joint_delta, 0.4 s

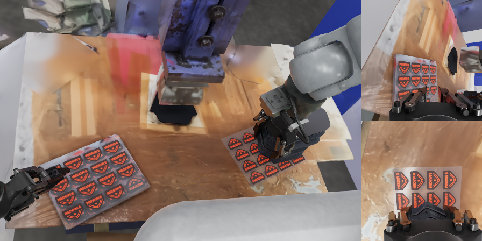R joints 73 71 -138 120 57 -22 -26, 362 -239 29, 5 -15 -99, 94 34 0, 61. L joints 153 -22 -80 -129 -126 22 7, 286 203 84, 53 -68 -51, 22 -48 85, 23. Camera -6 192 714, 52 -29 -81, -16 -96 24

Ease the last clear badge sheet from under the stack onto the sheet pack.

R500500500500500500500499 L444607557437443373387505
